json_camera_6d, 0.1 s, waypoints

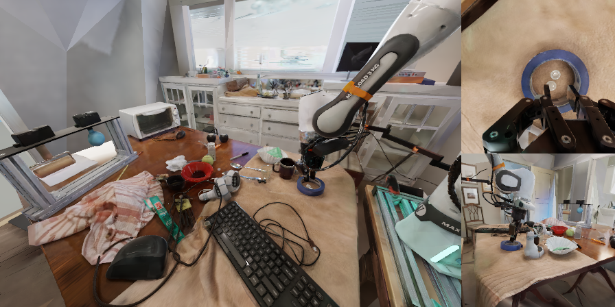R 340 104 670, 16 92 36, -92 27 -27, 30. Camera 498, -2 -86 -51
{"arm": {"position": [0.340, 0.104, 0.670], "rotation": [0.348, 0.289, -0.892, -0.924, 0.266, -0.274], "gripper": 0.030}}

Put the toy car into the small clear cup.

{"arm": {"position": [0.322, 0.075, 0.658], "rotation": [0.537, 0.262, -0.802, -0.831, 0.329, -0.449], "gripper": 0.033}}
